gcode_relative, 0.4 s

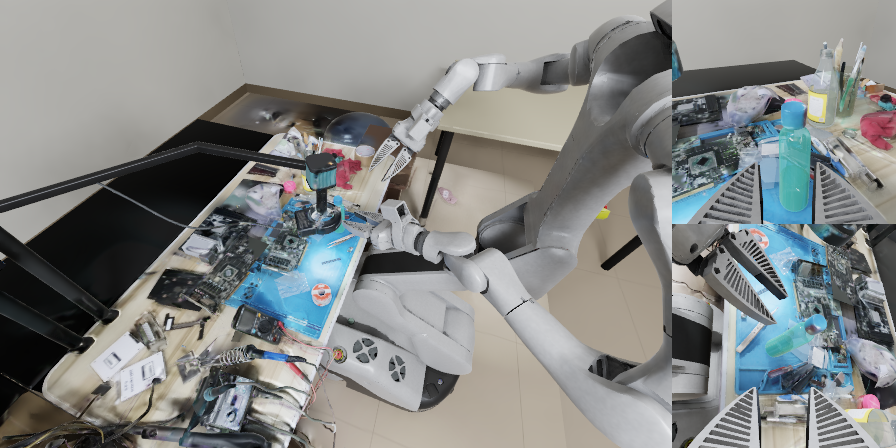R 409 -143 186, 47 41 -78, 87 -7 49, 43. L 445 3 109, 84 -39 -38, -43 -90 0, 46. Camera 288 576 748, 23 -63 -74, -94 -34 0

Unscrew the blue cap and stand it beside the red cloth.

T1 G91 G1 X1.4 Y-4.6 Z3.9 A-1.0 B0.0 C1.2 S44.3
T2 G91 G1 X3.3 Y-7.2 Z1.1 A-0.1 B-0.1 C0.0 S47.2
